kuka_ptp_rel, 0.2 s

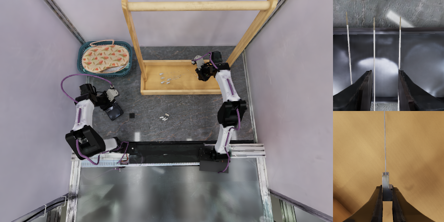R joints 9 133 118 -53 -22 -44, 501 -178 71, 27 44 -86, 84 -54 -1, 8. L joints 27 86 54 -48 27 74, 268 391 66, 34 -33 -88, -75 -66 -4, 24. Camera 47 10 1004, 21 2 -98, 9 -100 0

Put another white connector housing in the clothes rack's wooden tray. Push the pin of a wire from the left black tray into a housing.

R: PTP_REL {A1 0.06, A2 0.13, A3 -2.10, A4 2.30, A5 0.08, A6 -0.02}
R: GRIP(0.0)
L: PTP_REL {A1 0.12, A2 -0.15, A3 -0.08, A4 0.02, A5 0.09, A6 0.32}
L: GRIP(24.1)
